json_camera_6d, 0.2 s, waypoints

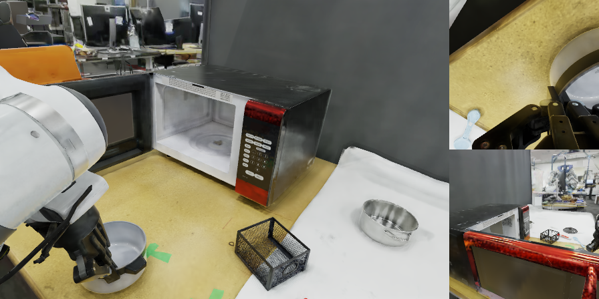R -190 207 462, 24 82 52, -32 -44 84, 5. Camera 458, 8 -90 -43
{"arm": {"position": [-0.190, 0.207, 0.462], "rotation": [-0.914, 0.374, -0.159, -0.325, -0.437, 0.839], "gripper": 0.005}}

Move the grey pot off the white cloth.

{"arm": {"position": [-0.182, 0.167, 0.493], "rotation": [-0.904, 0.387, -0.185, -0.355, -0.434, 0.828], "gripper": 0.000}}
